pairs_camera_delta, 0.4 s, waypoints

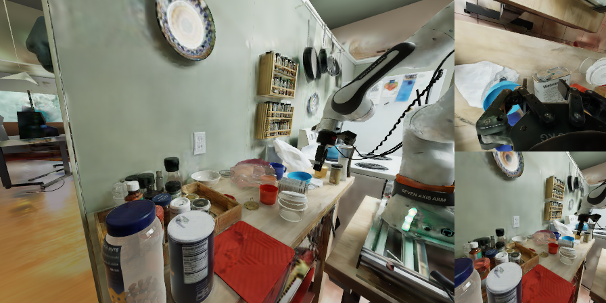R 401 78 717, -28 96 2, -58 -16 -80, 61. Camera 333, 2 -98 -21

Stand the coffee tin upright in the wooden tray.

position x=-29 y=+17 z=-18 rotation rx=-0.5 ry=-9.1 rz=+1.4 grip=-1
